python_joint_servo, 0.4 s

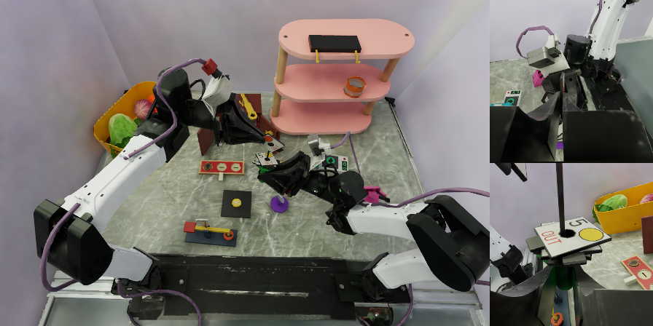R joints 35 83 23 79 -35 32, 224 0 244, 28 92 28, 93 -18 -33, 18. L joints -25 80 72 10 78 -1, 235 17 377, -22 -98 1, -98 21 -2, 2. Camera -144 44 846, 55 1 -83, 2 -100 1
right.servo_j([0.616, 1.441, 0.402, 1.383, -0.611, 0.557])
right.gripper.move(0.018)
left.servo_j([-0.441, 1.392, 1.260, 0.171, 1.361, -0.024])
left.gripper.move(0.002)

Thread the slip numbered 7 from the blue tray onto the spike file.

right.servo_j([0.609, 1.446, 0.409, 1.397, -0.641, 0.562])
right.gripper.move(0.000)
left.servo_j([-0.429, 1.422, 1.251, 0.315, 1.373, -0.122])
left.gripper.move(0.000)
